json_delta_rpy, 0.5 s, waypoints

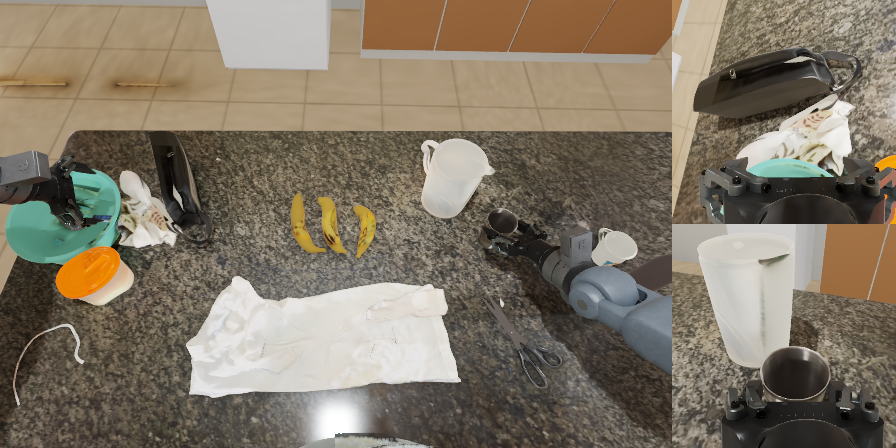R 563 -349 73, 78 27 -57, 32 -95 -1, 66. L 564 536 185, 43 -15 -89, -89 -22 -39, 103. Camera 109 31 889, 49 0 -87, 0 -100 0

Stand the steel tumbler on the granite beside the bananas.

{"right": {"position": {"x": 0.1, "y": -1.6, "z": 4.5}, "rotation": {"roll": 0.0, "pitch": 0.0, "yaw": -0.4}, "grip": 0.50}, "left": {"position": {"x": 0.1, "y": -0.2, "z": 0.2}, "rotation": {"roll": 0.1, "pitch": -0.1, "yaw": 0.0}, "grip": 1.00}}
